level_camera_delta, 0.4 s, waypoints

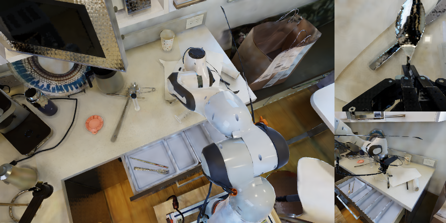R 108 976 564, -2 100 3, 38 3 -93, 7. Camera 1030, 0 90 43, 100 0 0

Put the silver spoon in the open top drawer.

R415463374513516495494
